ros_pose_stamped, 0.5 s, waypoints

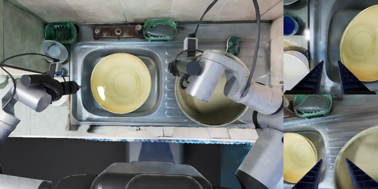R 415 -113 270, 29 11 -95, -5 -99 -13, 56. L 341 356 184, 18 -14 -97, 9 -98 16, 36. Camera 297 -7 1033, 1 7 -100, 0 -100 -7
right_pose: {position: {x: 0.4154, y: -0.1130, z: 0.2698}, orientation: {x: -0.987, y: 0.033, z: -0.146, w: 0.062}}
right_gripper: {position: 0.0561}
left_pose: {position: {x: 0.3408, y: 0.3558, z: 0.1837}, orientation: {x: 0.992, y: 0.050, z: 0.087, w: 0.074}}
left_gripper: {position: 0.0358}

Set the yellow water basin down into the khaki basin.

right_pose: {position: {x: 0.3750, y: -0.0263, z: 0.2632}, orientation: {x: -0.987, y: 0.022, z: -0.136, w: 0.081}}
right_gripper: {position: 0.0542}
left_pose: {position: {x: 0.3495, y: 0.3380, z: 0.1767}, orientation: {x: 0.988, y: 0.036, z: 0.108, w: 0.104}}
left_gripper: {position: 0.0365}
